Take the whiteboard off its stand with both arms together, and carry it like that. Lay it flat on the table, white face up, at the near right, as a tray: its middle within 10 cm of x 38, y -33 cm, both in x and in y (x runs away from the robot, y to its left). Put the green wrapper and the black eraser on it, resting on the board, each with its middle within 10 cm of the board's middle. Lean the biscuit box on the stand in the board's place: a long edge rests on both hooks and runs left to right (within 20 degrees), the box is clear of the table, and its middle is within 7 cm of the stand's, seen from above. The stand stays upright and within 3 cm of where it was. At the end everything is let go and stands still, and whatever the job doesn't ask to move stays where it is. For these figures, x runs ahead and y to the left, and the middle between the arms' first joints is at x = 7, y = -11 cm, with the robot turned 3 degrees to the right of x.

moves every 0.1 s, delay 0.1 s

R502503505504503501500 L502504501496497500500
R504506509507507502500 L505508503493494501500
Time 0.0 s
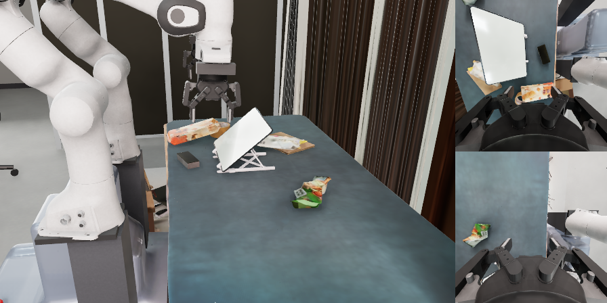C522 R483576499495600499401495489085e370486487 L472572623501600501400501491085e354488613

R507511516513512504500 L508515505487489501500
R509516521517516506500 L512522507482486502500
R512521524519519507500 L515528509479484504500
R514524526520520508500 L516533510478483505500
R514526528520521509500 L518535511477484505463
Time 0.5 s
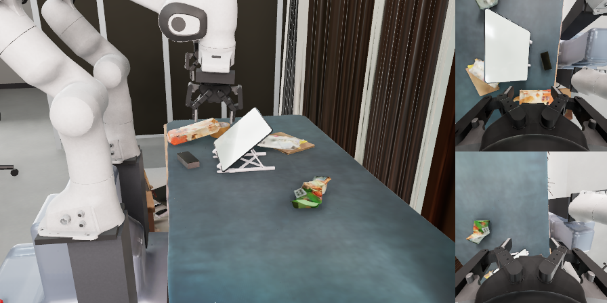C522 R485578505494598517400493502085e373485486 L474575625502599485403499478085e358486615

R514526529519521509500 L520534512477484504463
R514527530519521508463 L522534514478484504464
R514527530519521508463 L523533515478484504480
R514528531519521508466 L524534516478485504500
R514528531519520508481 L526536518478485504500
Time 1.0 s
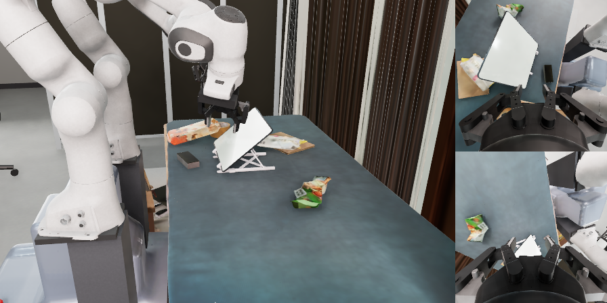C522 R491586517495588546405481526052e385482485 L480587629506590456411486458048e374481620

R515529533519520507500 L527539519479485504500
R516531534519519507500 L529541520479485505500
R517533535519518507500 L530543520480485505500
R518535535518516507500 L530544519479486506500
R519536534517515507500 L529543518480486506500
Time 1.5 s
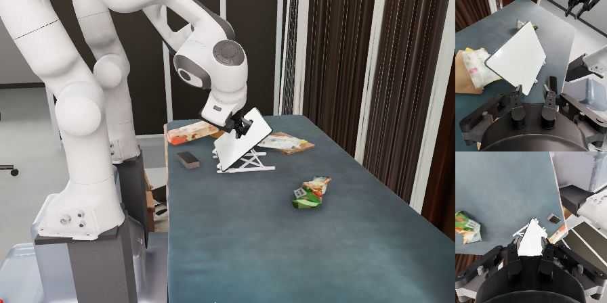C522 R496592529503574567415467540048e396480485 L487597635515577438420472446048e392480625

R520537534516513507500 L529543517480486506500
R522537534515512507500 L527540516480485506500
R524536534514511507500 L524537514480485505500
R525537536514509507500 L520533512479484504500
R524535534513508507500 L517527509480485503500
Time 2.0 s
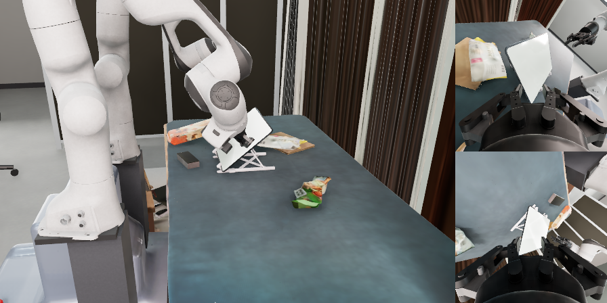C522 R502602543511558581426451545048e413480490 L495609639525561425435453441048e417485629

R519530525510506505500 L513520507485488502500
R516528522509505504500 L510515504488490502500
R514524520508505504500 L510511502489492501500
R512521519508505503500 L509508500489492501500
R510519518507505503500 L508508500490493501500
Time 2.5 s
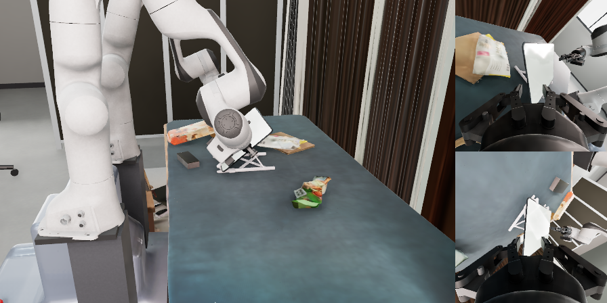C522 R507611552516546587433440544048e430484497 L498614641535548419445441441048e428490633

R508517515505504502500 L507508501492494501500
R506516513504503502500 L507508500493495501500
R506515512504503502500 L507507499493495501500
R506514511504503502500 L507507499493496501500
R505514511504503501500 L506507499493496501500
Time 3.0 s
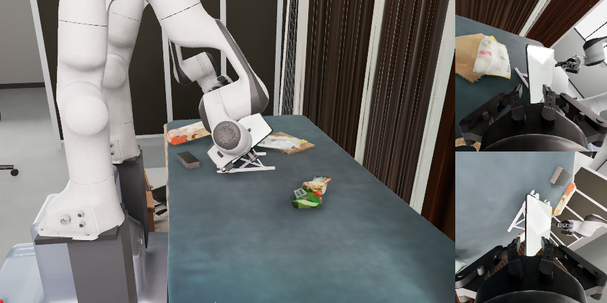C522 R509614556519542589437436543048e435486500 L499615641539543419448437442048e430492635

R505515511504503501500 L506508499493495502500
R504514509504503501500 L506508500494496502500
R504512507502502501500 L506507500495497501500
R504510505 L505506500496497501500
R504508504 L505505500497498501500
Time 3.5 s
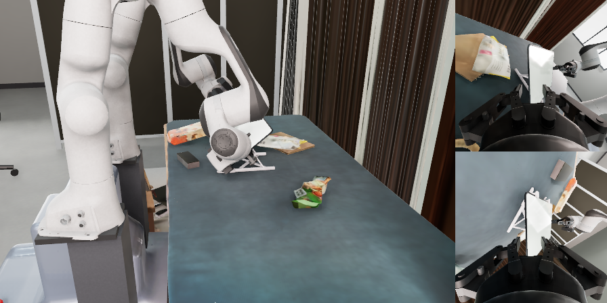C522 R509616558521539590439433543048e438487502 L499615640541540418450435443048e432493636

R503507504 L505505500497498501500
R503507504 L504505500497499501500
R502507504 L503505500
R501506503 L503504501
R501504501 L502502501
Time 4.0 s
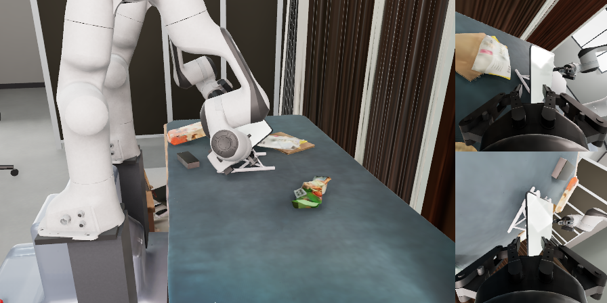C522 R510617558521539590439433543048e439488502 L500617640542538418451433444048e433494636

hold
L500497500
R500497499 L499497500
R500497499 L499497499
R500497499 L499497499
R500497499 L499497499
R500497499 L499497499
R500497499 L499497499
R499497499 L499497499
R499497499 L499497499
R499497499 L499497499
R499498499 L499497499
R499498499 L499498499
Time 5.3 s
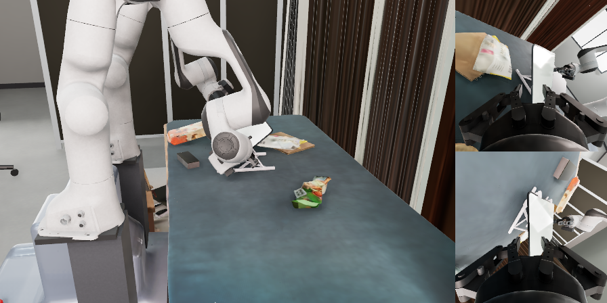C522 R510618559521539590439433543048e441489503 L501617641542538418452433444048e434495637

R499499499 L498499499
R498499500 L498500499
R498500500 L497500499
R498500500 L497501499
R497500500 L498500499
R497500500 L498500500
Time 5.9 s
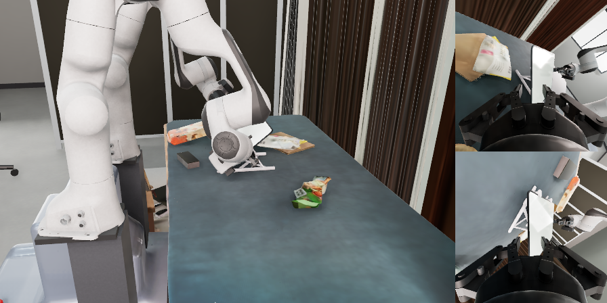C522 R510618559521539590439433543048e440489503 L501617640542538418452433444048e434495637

R498500500
hold
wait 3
R502504508 L502504495
R504508516 L505506489
R505511522 L508508483
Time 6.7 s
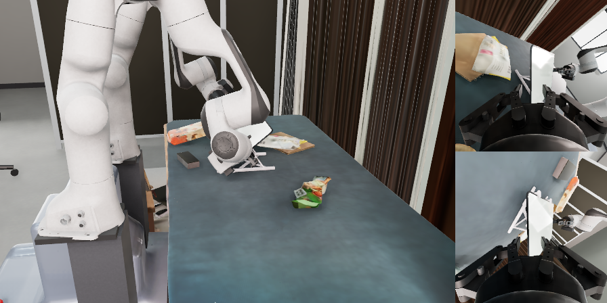C522 R510618559521538590439433543048e440489503 L500617640542538418452433444048e433494636

R507514526 L511510478
R508515520 L513510477
R509516513 L513510478
R510516506 L511508485
R510515503 L508506491
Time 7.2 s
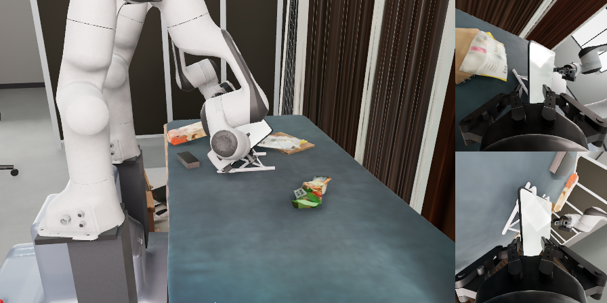C522 R509617565521537591440432542048e441489505 L502619634540539417452432445048e434494635

R508513502 L507505496
R505510503 L506504498
R502506503500499500460 L506504498
R500501502500499500460 L506504498
R499498501500500500460 L505504497501499499460
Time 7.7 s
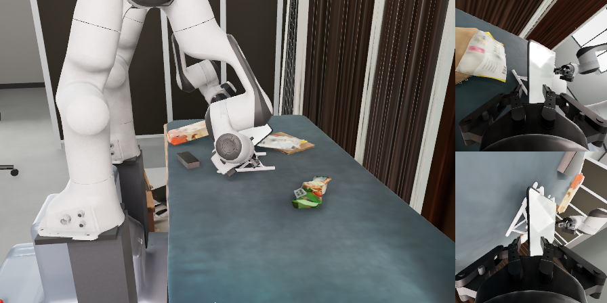C522 R512622566521539590439433543030e444492507 L503619633541538418452432444048e435494634

R499496500501500500470 L504505496501500499460
R499499497499501500484 L502504497501500499460
R499500495499501500484 L501503498500500499469
R503493497499501500483 L499500496499501499483
R507485498 L499500496498501500483
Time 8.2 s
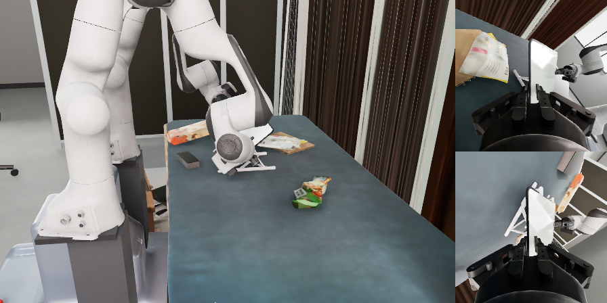C522 R512621567520538590439433542017e444492507 L504620633543540419453433442017e435495634

R512475499 L504493497498501500483
R516466500 L508486498
R513452500 L513478500
R508441501 L515470501
R504447501 L511469501
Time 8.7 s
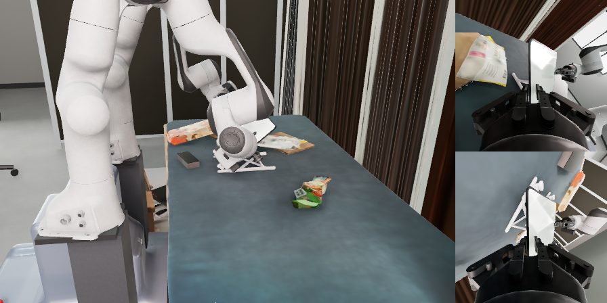C522 R515616566521541589438435544017e441490506 L507616632543537418452433444017e434494634

R500457502503500502490 L505471502
R495470503504500502490 L498477503502501502490
R492480503504499503490 L494483503502501503490
R491486503503499504490 L492486503502501503490
R490488503503499504490 L492486502502501503490
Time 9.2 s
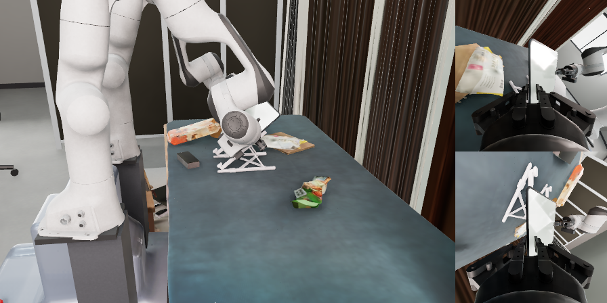C522 R517608566523540589438436545017e435486503 L510609632544536418450433444017e430491632

R491488503503499503490 L492484502502501503490
R492489503503499502490 L492482502502501503490
R494492502 L493484502
R496495502 L493487501
R497497502 L494490501
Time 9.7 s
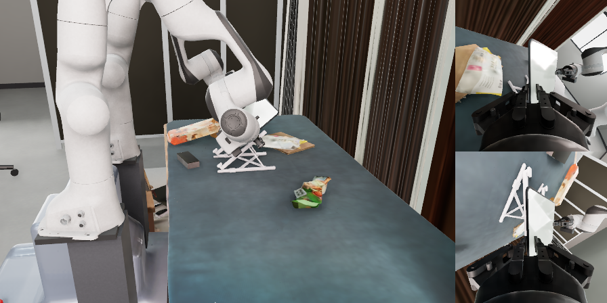C522 R516606566522539589439434544017e433485502 L509606632543537417451433445017e428490632

R497498502 L494492501
R497498502 L495492501
R498498502 L495492501
R498498502 L495492501
R498498502 L495492501
R498498502 L495492501
R493494492500499505490 L490489491500500506490
R488490482500499509490 L485485481500500511490
R484490469499499512490 L481485468500500513490
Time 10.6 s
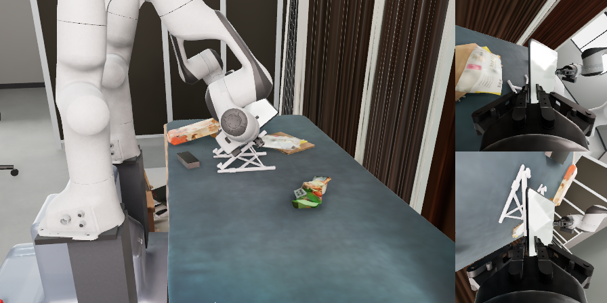C522 R515605565520540589440433543017e432485501 L508606631542538417452432445017e426489631

R481492460499500512490 L479485460500500513490
R480497455499500510490 L477489455501500512490
R479501454499500509490 L476493454501500511490
R479505455499500508490 L477497455501500510490
R482508455499500507490 L479500455501500508490
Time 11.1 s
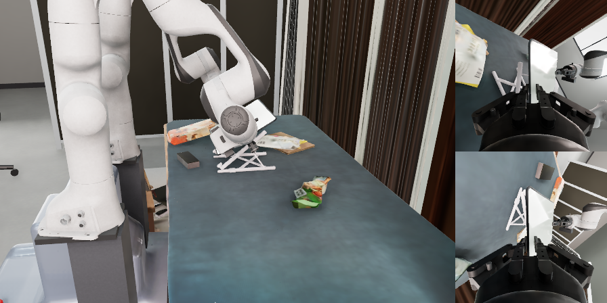C522 R509604551514543589451425544016e427483495 L502605616536541416463424447017e419485627

R485509455499500506490 L481502455501499507490
R486510455499499506490 L483504454501499507490
R488511455499499506490 L484505454501499507490
R489512455499499506490 L485505455501499507490
R490513455499499506490 L486505455501499507490
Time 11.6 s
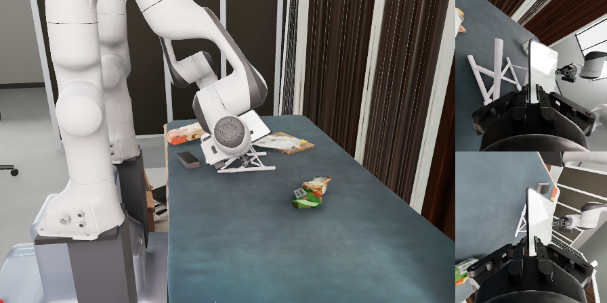C522 R502607532509546589458421545016e426482490 L495609598531543415471420448017e415483623

R490515456499499507490 L486506456501499507490
R491517456499499507490 L487507456502499508490
R492518456499499507490 L488508456502499508490
R494519456499499508490 L489509456502499508490
R495519456499498508490 L490509455502499508490
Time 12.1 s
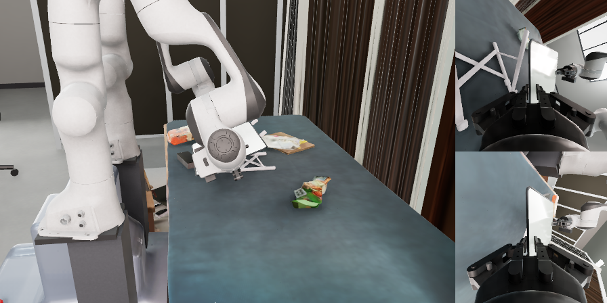C522 R496611516507547588464419546016e428483487 L490613582528545415477417449017e414483619

R496520455499498509490 L490510455501499509490
R497521455499498509490 L491511455501499509490
R497523455499498510490 L492513454501499510490
R498524454499498510490 L493515453500499510490
R498526453498498511490 L493518453500499511490
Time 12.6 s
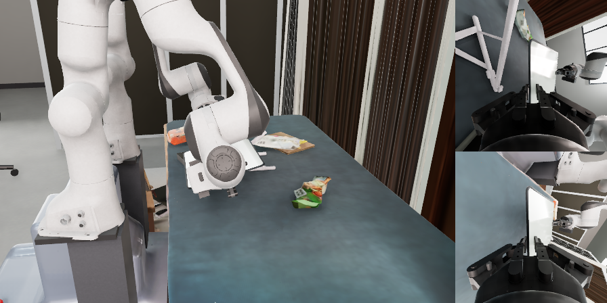C522 R492615500501548587471416547016e435486483 L485617566524547415485415449017e415483614

R498528452498498512490 L494520452500499512490
R499531453498499513490 L496523452499500513490
R501533452498499513490 L498525452499500514490
R503538456498499514490 L501531456499500514490
R504543460497499515490 L503537460499500515490
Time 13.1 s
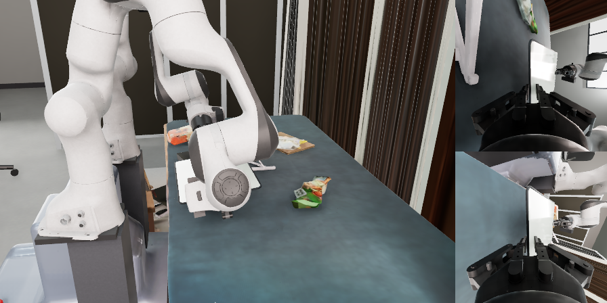C522 R489622485493549587482414548016e446492480 L480623551520548415498413450017e420485608

R506544472498499512490 L505539472500500512490
R507543482498499508490 L507540482500501508490
R508537489499499505490 L508535489500501505490
R509531493 L509529493
R509526495 L510523495
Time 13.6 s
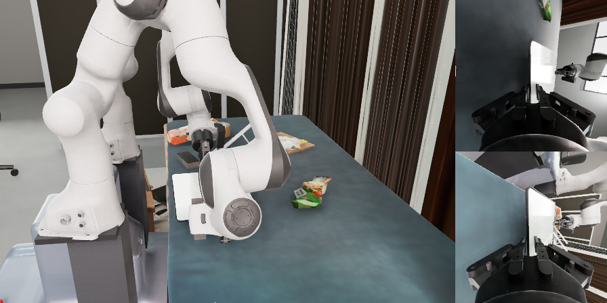C522 R488634478486550586493413549017e458502478 L478635544514550414510413451017e432492602

R509523495 L510519495
R509519496 L510513496
R508515496 L510510496501502497490
R508511497500500497514 L510506497501502497514
R508509497500500497511 L510503497501502497511
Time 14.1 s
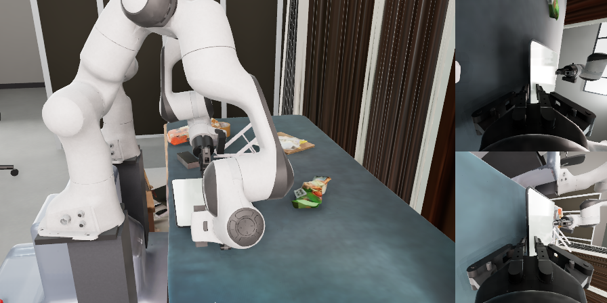C522 R488637477485550585495413549016e461505477 L478638543513550414511413451017e436494601

R509508489500500497511 L509502505501502497511
R510507481500500497500 L507501513
R511506473500500497500 L506500521
R510505468 L505499528
R507493465 L502485533
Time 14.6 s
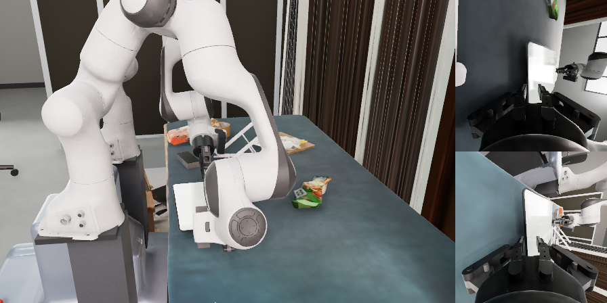C522 R490637475487551585494414550027e461505476 L478639545514550415510414450028e436494602

R505481464 L501471535
R502474472501495498500 L499458532
R500470482500493497500 L497448529500500500500
R496474503498487493500 L492450533501500500500
R492479520497483491500 L487456539503500500500
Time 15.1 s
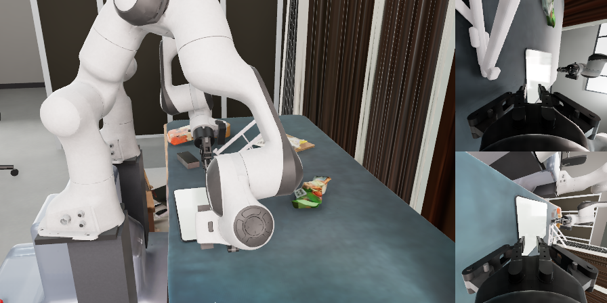C522 R492628466485551585490414550028e458502475 L478631555514551415509414450028e428489608

R488486535496480489500 L484465547504500500500
R484493544496479488500 L483472551504500501500
R482498547496479487540 L483477553504499501540
R480500546496480487540 L483480552504499501540
R480501543497481487540 L483481551504499501540
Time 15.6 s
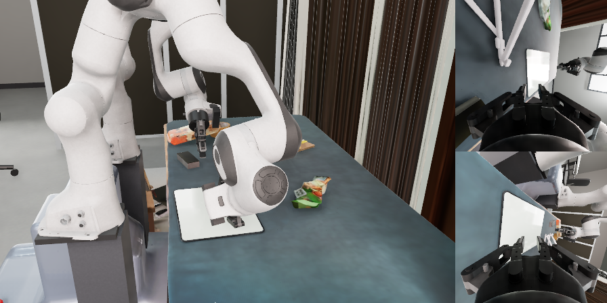C522 R490624480473556579472417549036e451495481 L473623569514554417509416446036e414483614

R480500542497482487540 L483482551504500501540
R481500541497482487530 L484482551504499501530
R481500541497482486518 L484482551504499500517
R482500541497482486506 L484482550503499500500
R482500541497482486500 L483482550503499500500
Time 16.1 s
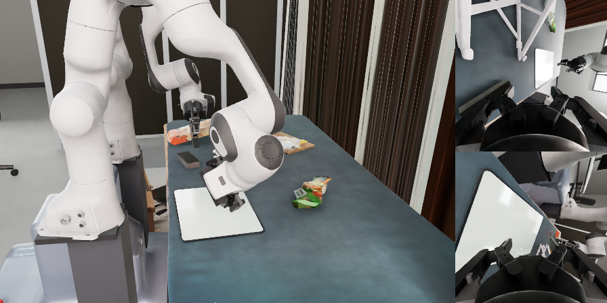C522 R484623500465563569451425544084e440488488 L466620588513559420509419442085e402480620

R483500541496482487500 L482482549503499501500
R483500540496483487500 L483483549503499501500
R484500540496482487500 L483483549503498501500
R484499540496483487500 L483483549503498501500
R485499539497483487500 L482484549503498501500
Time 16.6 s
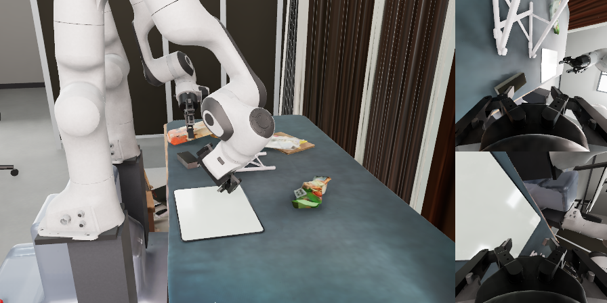C522 R480623516461570560436433537085e431484491 L461617604513562422510421439085e393479622

R485499540497483487500 L482484549504498501500
R486499541497484487500 L482484550504498501500
R487499541497485487500 L484484551504499501500
R487499543496485487500 L485484552505499501500
R488499544496486487500 L485484555505498502500
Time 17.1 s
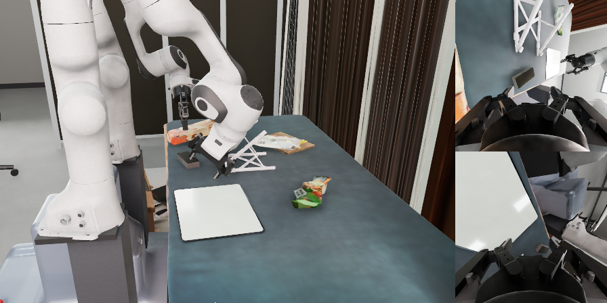C522 R474622533460579546420446524085e422481495 L454614621514564425510424436085e385479623

R488498545497486487500 L484485555505498503500
R488498545497486488500 L483484555505498503500
R488498545497486488500 L482485556505498503500
R489499544497486488500 L482485556506499503500
R489500544497485488500 L481485556506499504500
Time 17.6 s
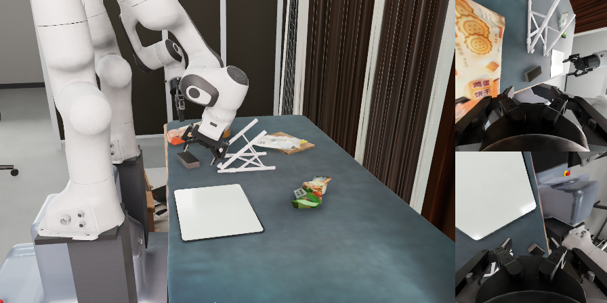C522 R470620549464586536410458513085e416480497 L449611636516568428512426433085e383480623

R489500543496485488500 L480486556506499504500
R490501543495484488500 L479486557506498505500
R492500543495483487500 L477487557506498505500
R494501545495483487500 L476488558506498506500
R495502546494482487500 L475489558506499506500
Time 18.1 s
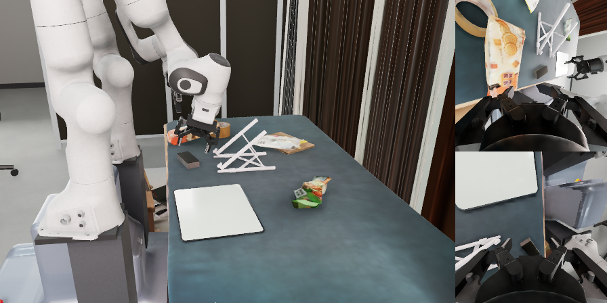C522 R464619566472593525404472498085e413480501 L445606652518572433513431429085e381480623

R495506546494482487500 L475490559506499507500
R495510548493482488500 L474492559506499507500
R495516549493481488500 L473493560506499508500
R496519548493481489500 L472494557506500508500
R499520538495485493500 L476496546505500507500
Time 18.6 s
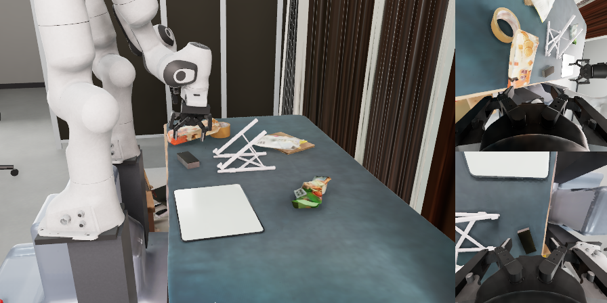C522 R460618581486598512403489479085e412481505 L440602669519577439516437424085e382480624

R500522533495487495500 L478498540504501506500
R502523528496488495500 L479499534503502506500
R503522526496489495500 L479499531503502506500
R501521524497490496500 L479499529503502506500
R501518520497492497500 L480499526502502505500
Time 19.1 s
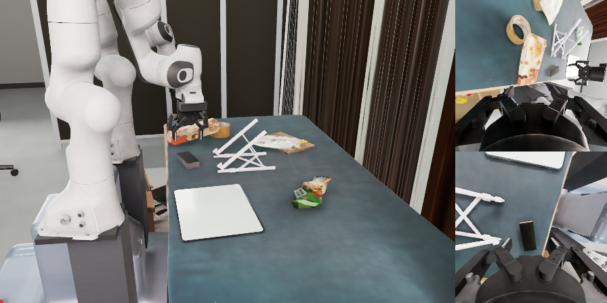C522 R458622591495600504406496466085e417483512 L438600678518580443519440422085e384480626

R502517517498493498500 L482500521502502505500
R503517515498493498500 L483501518501502505500
R503517514498493498500 L483501516501502505500
R503518513498494498500 L484501515501502505500
R503519514498494498500 L484501515501502505500
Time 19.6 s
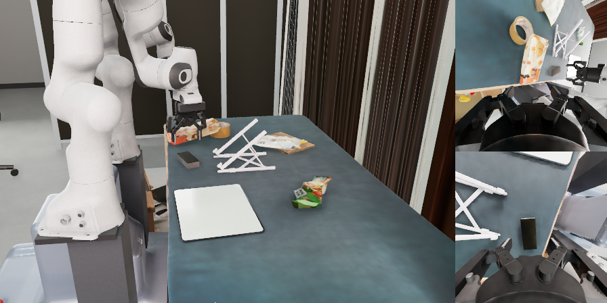C522 R457624595499600502408499460085e419484516 L437600680517581444519441421085e385480626

R504518512499494499500 L487501514501501504500
R505516510499495500500 L491501510
R506514508499496500500 L496501505
R507512507499497500500
R507511506
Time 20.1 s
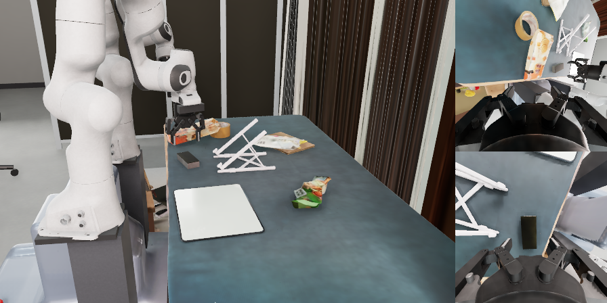C522 R456626596500600501410500457085e421485518 L433600684514582444520443421085e387480628

R506511506 L501500498
R505510505 L501499498
R503508504 L501499498
R502505503 L501499498
L501499498
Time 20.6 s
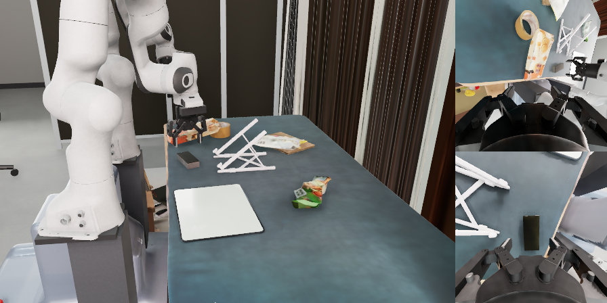C522 R458630598500600500410500456085e423487521 L432600685513582444520442421085e387480628

R500498500 L501499498
R500496499 L501499498
R499496498 L501499498
R500496498 L501499498
R500497498 L501499498
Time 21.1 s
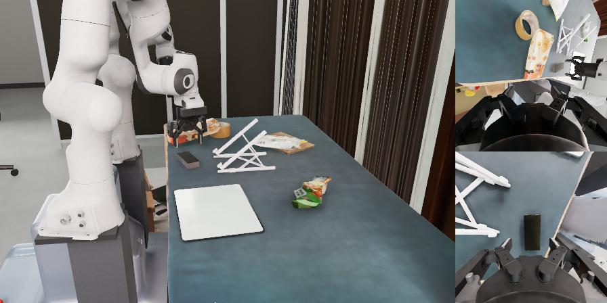C522 R458630599500600500410500456085e423488522 L432600685513582444520442421085e387480628

R500497498 L501499498
R500497498 L501499498
R499497498 L501499498
R499497497 L501499498
R499498497 L501499498
R498499496 L501499498
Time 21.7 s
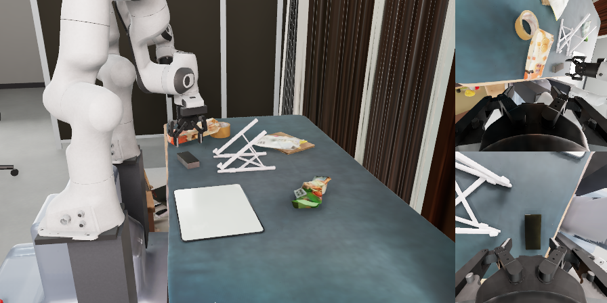C522 R458629599500600500411500455085e423487521 L433600684513582444520442421085e387480628

R498500496
R498501496
R499501497
hold
hold
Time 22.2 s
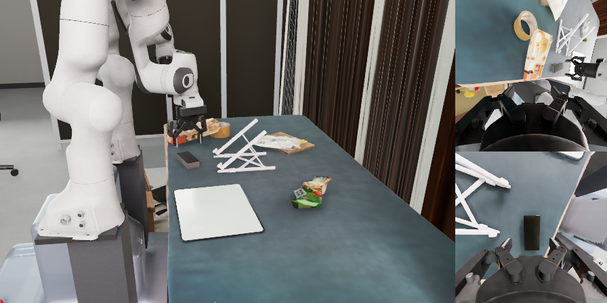C522 R458629598500600500411500455085e423487521 L433600684514582444519442421085e386480628

hold
hold
R498512501500500500485
R497524501500499500485
R497533501500499500487
R498541503
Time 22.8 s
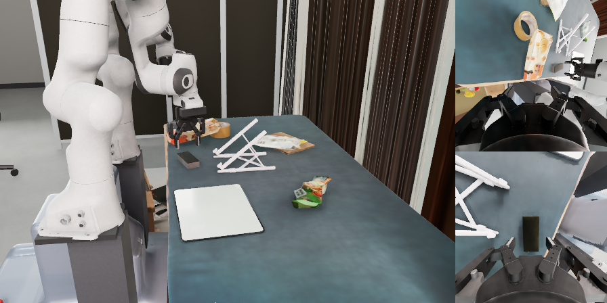C522 R457631597500600499411500454070e424488522 L433600684514582444519442421085e386480628

R499541505
R499537507
R500527508
R501518510
R502511511
